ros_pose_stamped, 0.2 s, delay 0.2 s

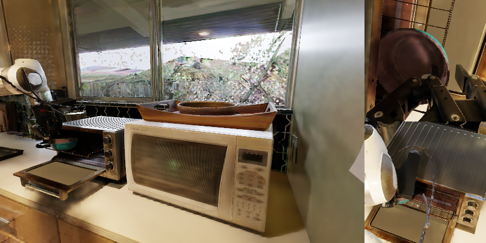R 431 274 208, 14 -4 -99, -95 -28 -13, 30. Camera 35 -614 439, 86 47 -19, 48 -88 0
pose: {position: {x: 0.4310, y: 0.2740, z: 0.2083}, orientation: {x: -0.797, y: 0.599, z: -0.069, w: 0.028}}
gripper: {position: 0.0300}

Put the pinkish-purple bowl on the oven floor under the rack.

pose: {position: {x: 0.4302, y: 0.2737, z: 0.2080}, orientation: {x: -0.798, y: 0.599, z: -0.069, w: 0.027}}
gripper: {position: 0.0000}
